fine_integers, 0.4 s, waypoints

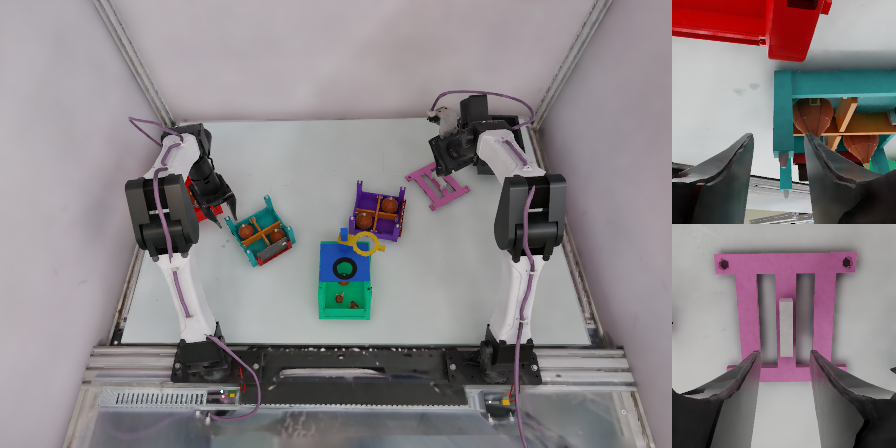R 504 -249 87, 46 26 -85, 50 -86 1, 36. L 361 328 69, -12 -8 -99, 55 -84 0, 36. Camera -174 13 968, 50 3 -87, 1 -100 -3
50442,-24895,8721,-27902,-7578,-8064,3584,36094,32777,6861,29637,8802,-2174,3588

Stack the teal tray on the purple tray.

50445,-24893,8735,-27900,-7577,-8078,3536,35914,32403,5475,29682,9062,-1538,3566
